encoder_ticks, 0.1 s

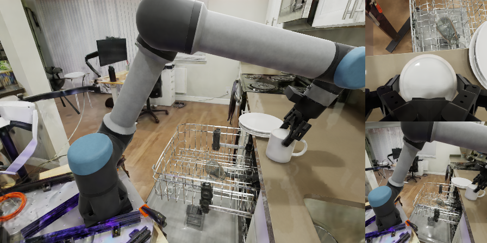R joints -220 -60 72 -82 -85 -166, 565 -270 82, -21 30 -93, 82 57 0, 85. Camera -33 -489 405, 53 72 -44, 81 -59 0
-455,1370,2866,1117,1084,160,85

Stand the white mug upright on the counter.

-450,1331,2882,1099,1074,151,85
